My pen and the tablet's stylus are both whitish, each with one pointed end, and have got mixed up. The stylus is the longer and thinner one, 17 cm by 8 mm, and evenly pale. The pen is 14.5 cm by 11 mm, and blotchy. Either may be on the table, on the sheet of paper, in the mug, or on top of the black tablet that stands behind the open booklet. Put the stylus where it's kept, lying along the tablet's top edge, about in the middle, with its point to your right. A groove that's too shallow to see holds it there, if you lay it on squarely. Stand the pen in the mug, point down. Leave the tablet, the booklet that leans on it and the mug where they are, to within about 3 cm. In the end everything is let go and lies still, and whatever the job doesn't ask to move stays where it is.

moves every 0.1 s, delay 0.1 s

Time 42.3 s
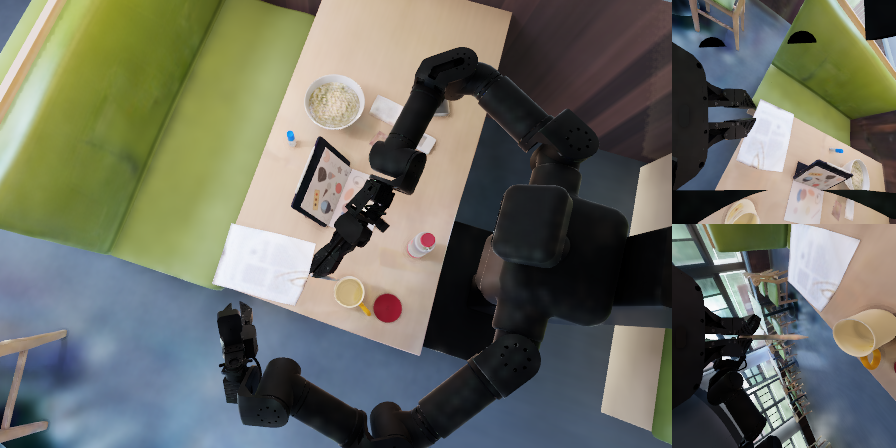C577 R487751271440534428564466431005e571711391 L433764256471580553596523518020e528724192

R526533457516478508496e477486467
R520526472512484506496e484489475
R511517486508491504496e491493485
R503507495504496502496e496496494
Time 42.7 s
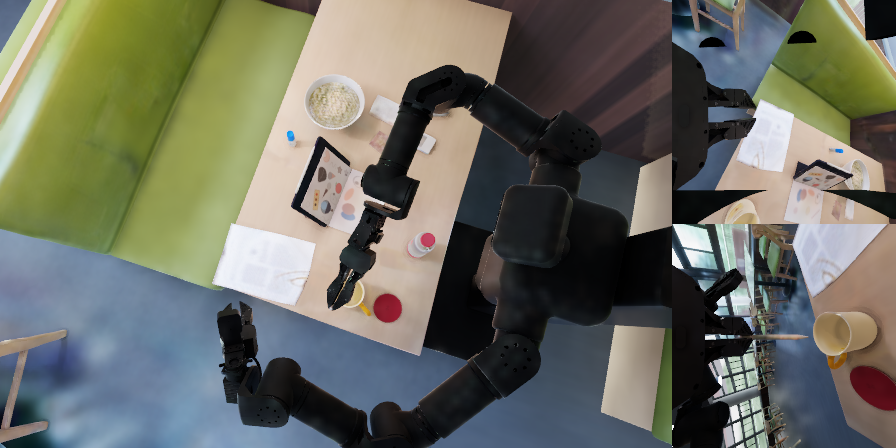C577 R498762255458544421584486448005e562707379 L433764256471580553596523518020e528724192

hold
hold
hold
hold
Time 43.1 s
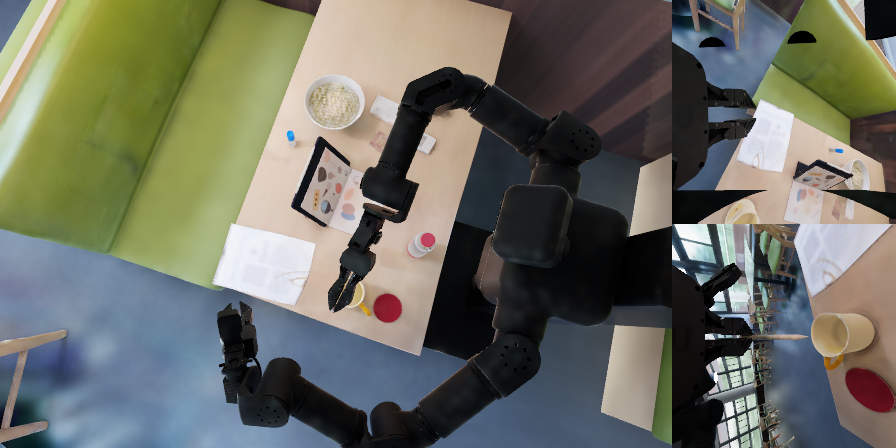C577 R498763254459545421585488449005e562707378 L433764256471580553596523518020e528724192

R499518504e500510501
R502559512500501500496e502531502
R514594518e506549503
R523587516501500497496e507543503
R516543506500500497496e504521501
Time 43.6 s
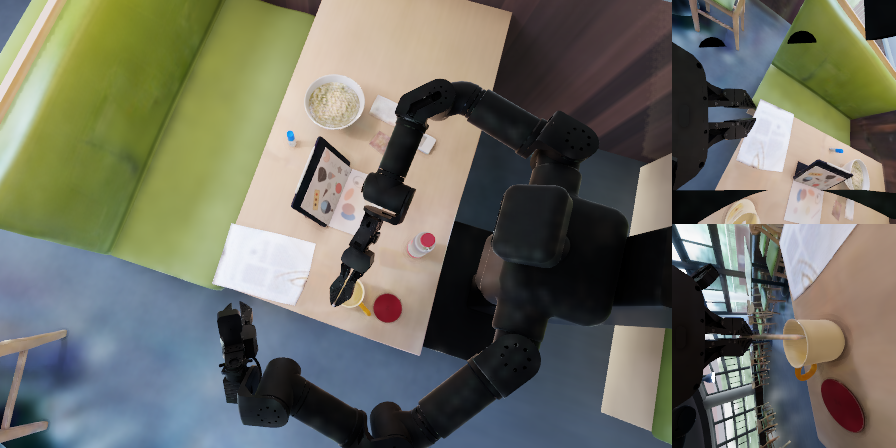C577 R500786259458545421585490449005e563717379 L433764256471580553596523518020e528724192

R503508500
hold
hold
hold
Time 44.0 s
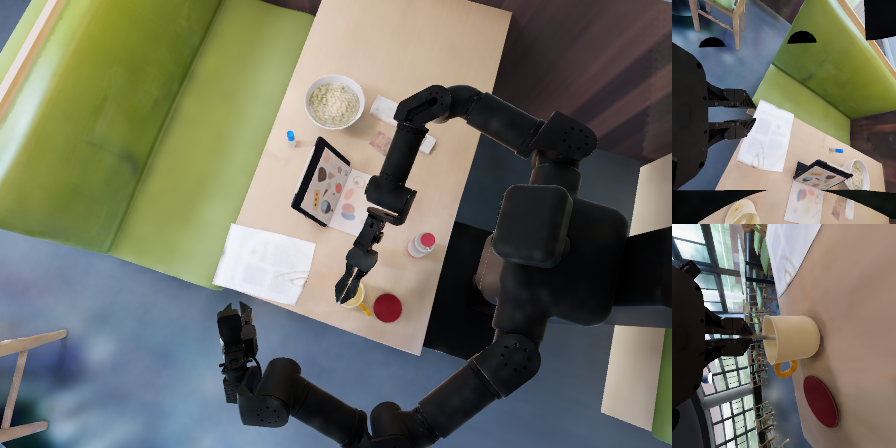C577 R503793260459546421585488449005e563721379 L433764256471580553596523518020e528724192

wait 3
R500500500500500500540 L500500500500500500540
R500500500500500500540 L500500500500500500540
R500499500500500500540 L500500500500500500540
R501498501500500500540 L500500500500500500540
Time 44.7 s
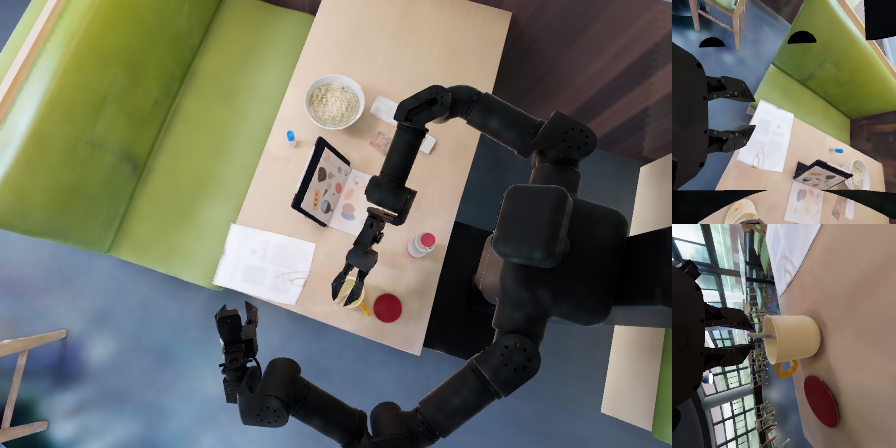C577 R503793259459545421585488449036e564721379 L433764256471580553596523518053e528724192

R502493503500500500540 L500500500500500500540
R502488506500500500540 L500500500500500500537
R502485508500500500540 L500500500500500500524
R502487507500500500528 L500500500500500500512
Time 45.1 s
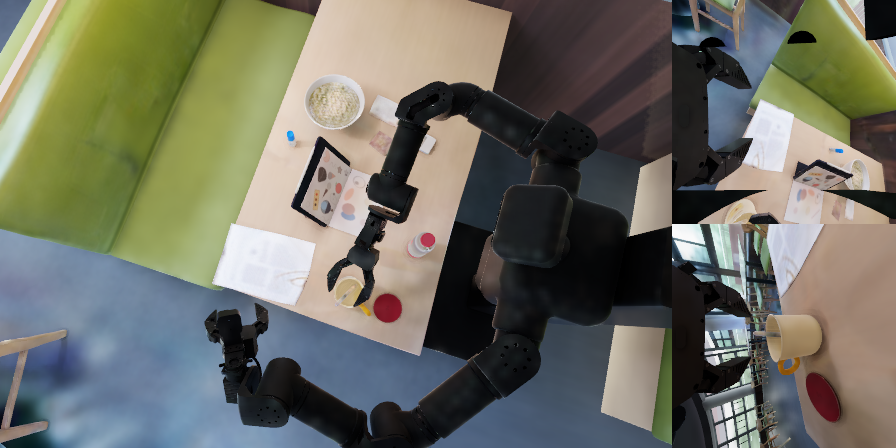C577 R504790261459545421585487449086e564720381 L433764256471580553596523518100e528724192

R502487507500499501516
R501487508500499501505
R500486508
R501486508
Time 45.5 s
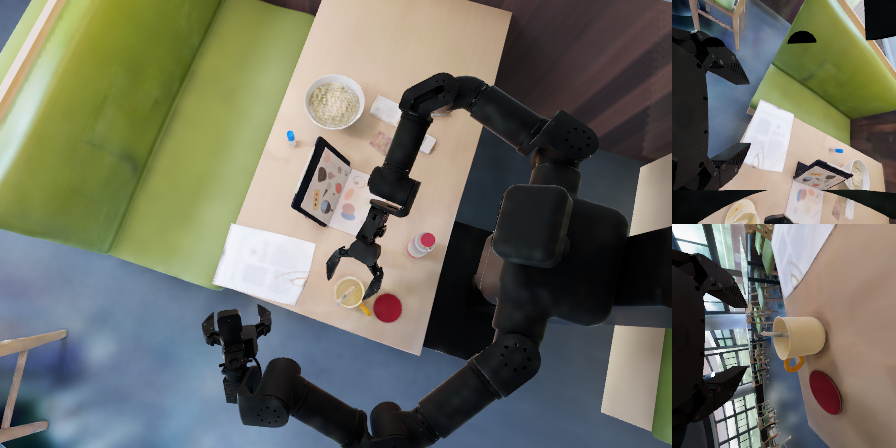C577 R504785263460545420585487450108e566716384 L433764256471580553596523518108e528724192

R502485508
R502486508
R501486507
R501488506
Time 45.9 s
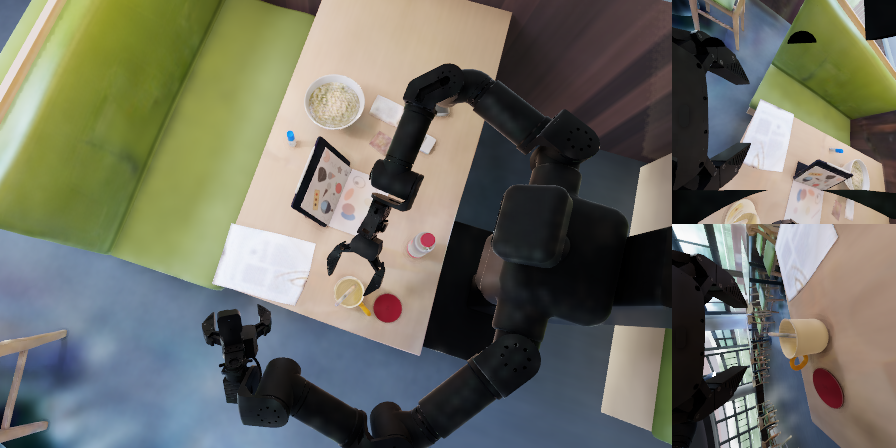C577 R505780266460545420585487450108e568713387 L433764256471580553596523518108e528724192

R501488507
R502487507
R501486508
R501486508
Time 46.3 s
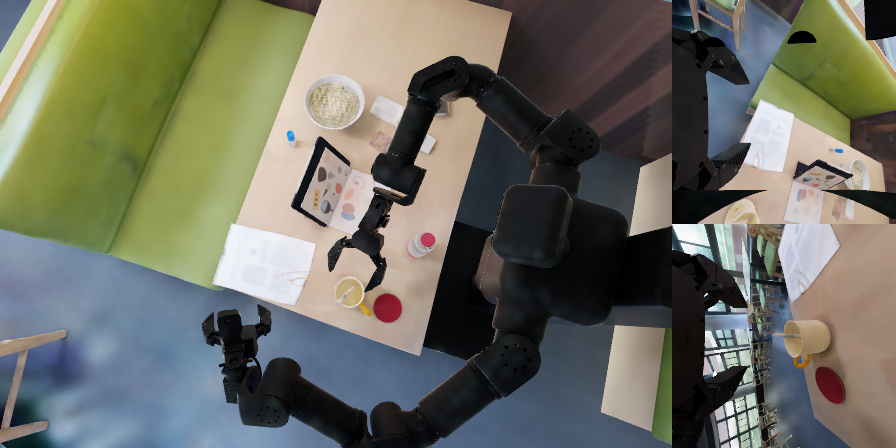C577 R506775269460545420585487450108e569710389 L433764256471580553596523518108e528724192

R501486508
R502487507
R502488506
R501489506
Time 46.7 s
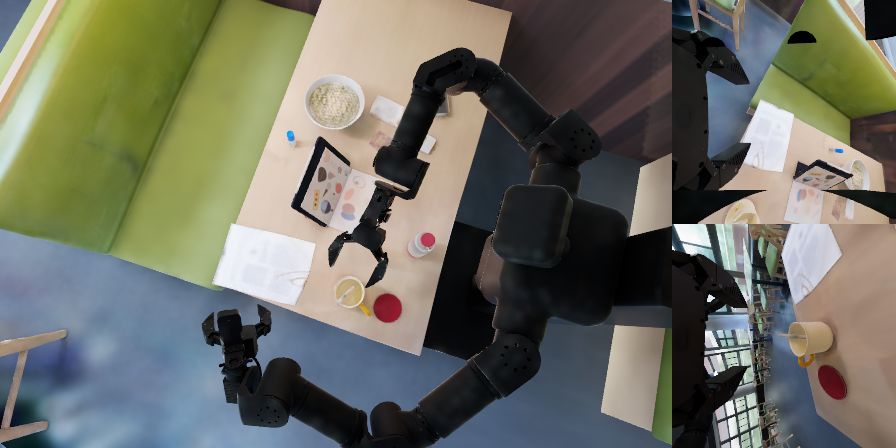C577 R506770271459545420585487450108e571707392 L433764256471580553596523518108e528724192

R501491504
R501492504
R502493504
R501493505
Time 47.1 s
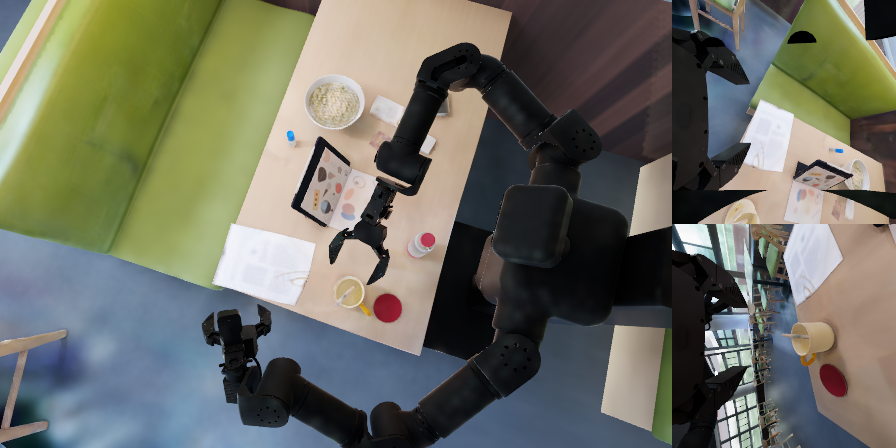C577 R507767273459545420585487450108e573705393 L433764256471580553596523518108e528724192

R501493504
R501493504
R501494503
R501495503
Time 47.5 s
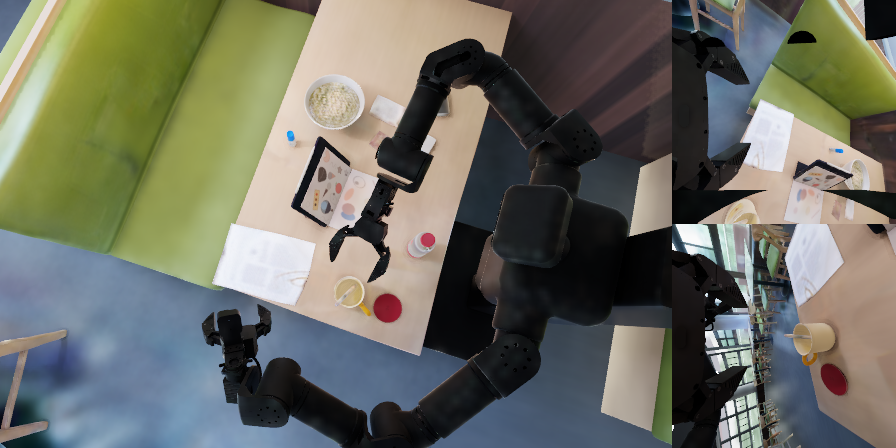C577 R507765274459545420585488450108e574704394 L433764256471580553596523518108e528724192

R501495503
R501495503
R501496503
R501497502
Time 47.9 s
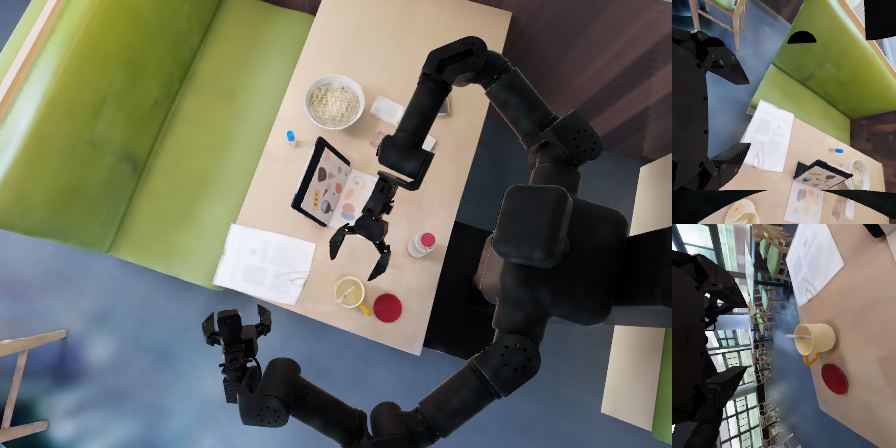C577 R507763275459545420585488450108e575703395 L433764256471580553596523518108e528724192

R501497502
R501496502
R500496502
R500497502
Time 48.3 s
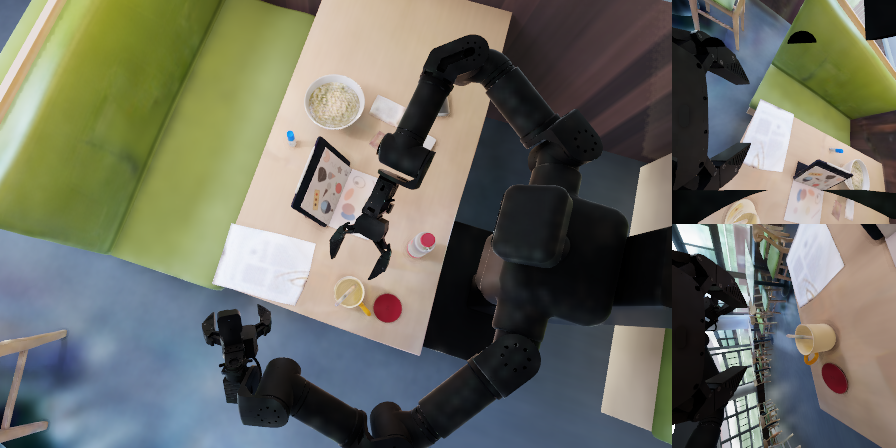C577 R507762276459545420585488450108e575702396 L433764256471580553596523518108e528724192

R501497502
R501497502
R501497502
R501497502
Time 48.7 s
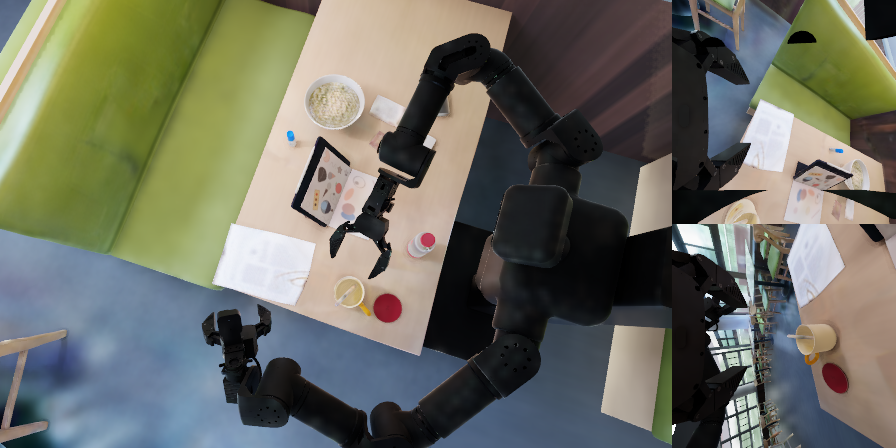C577 R507761276459545420585488450108e576701396 L433764256471580553596523518108e528724192

R501497502
R501497502
R501497502
R501498501
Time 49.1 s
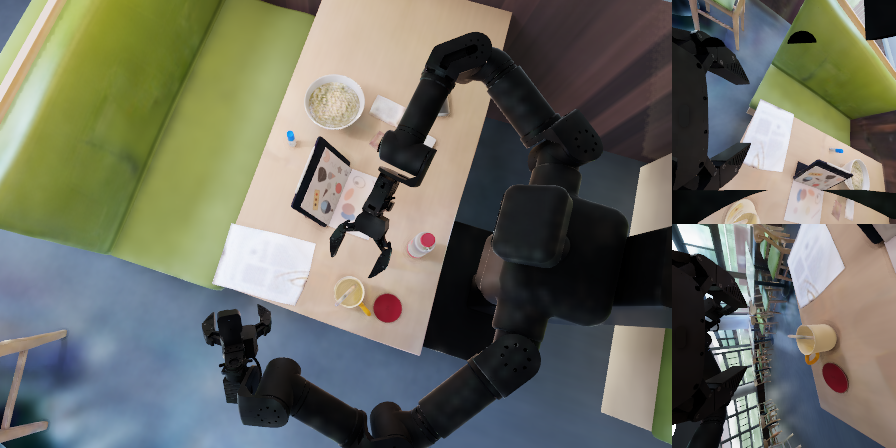C577 R507760277459545420585488450108e576701396 L433764256471580553596523518108e528724192

hold
hold
hold
hold
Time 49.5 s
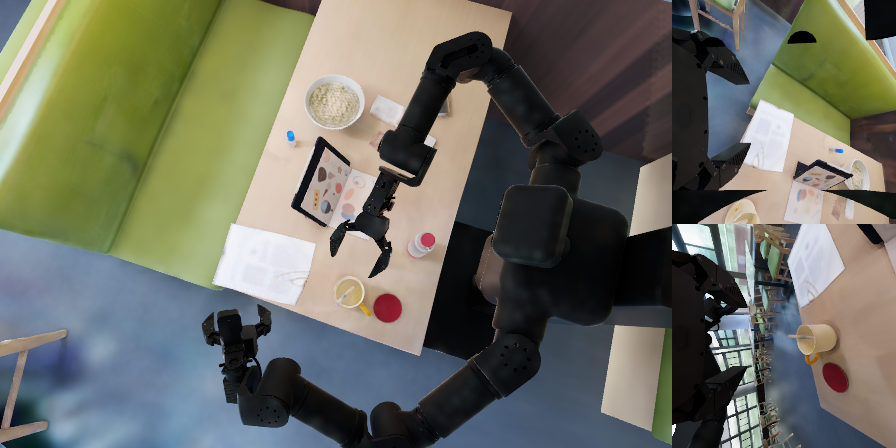C577 R507760277459545420585488450108e576701397 L433764256471580553596523518108e528724192

hold
hold
hold
hold
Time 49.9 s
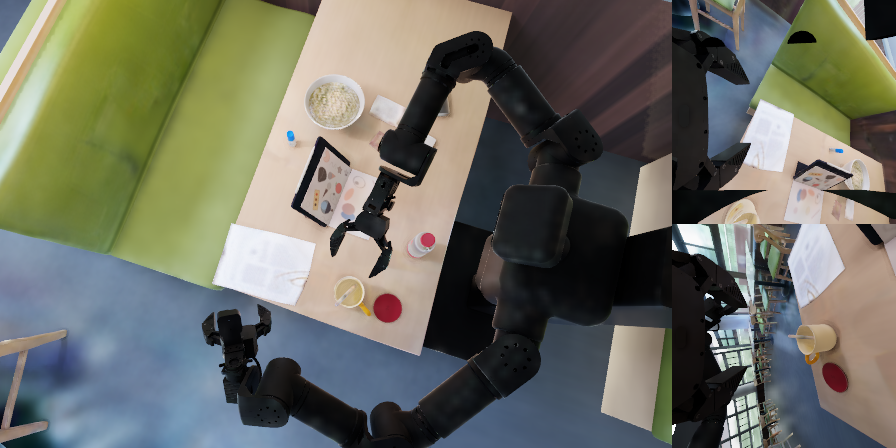C577 R507760277460545420586488450108e577701397 L433764256471580553596523518108e528724192

hold
hold
hold
hold
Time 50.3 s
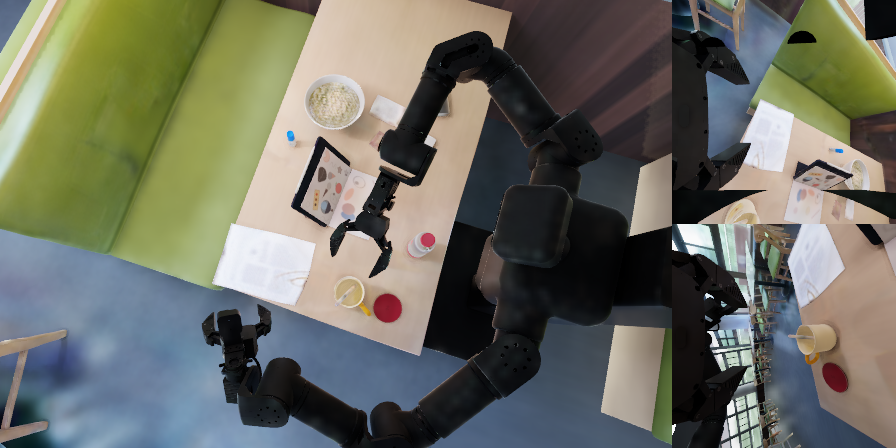C577 R507760277460545420586488450108e577701397 L433764256471580553596523518108e528724192

done
